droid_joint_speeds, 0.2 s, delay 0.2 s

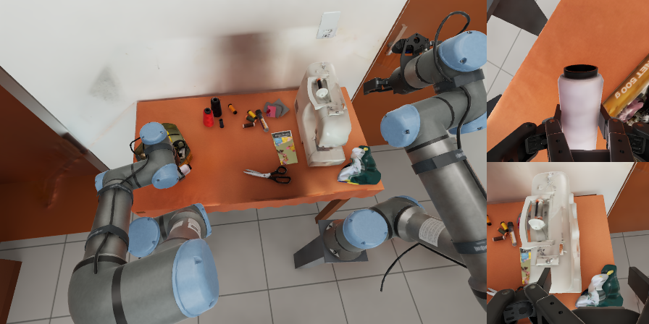R joints -71 -54 -113 -76 82 16, 377 -403 428, 48 1 -88, 1 -100 -1, 88. L joints -72 -62 -149 -60 90 -111, 267 294 91, 0 0 -100, 78 62 0, 42. Camera -166 40 1037, 45 -2 -89, -4 -100 0

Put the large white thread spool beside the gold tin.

[0.00, 0.00, 0.00, 0.00, 0.00, 0.00, 0.00, 0.11, -0.33, -0.29, 0.62, 0.00, 0.11, 0.98]
